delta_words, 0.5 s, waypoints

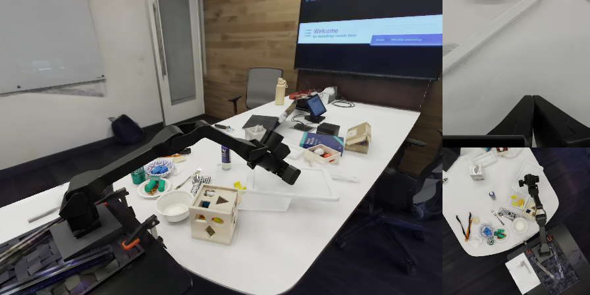R 248 483 749, 69 59 42, 51 0 -86, 0. Camera 638, -1 45 90, 100 2 0

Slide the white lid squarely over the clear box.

R right 2 down 4 away 1 tipright 1
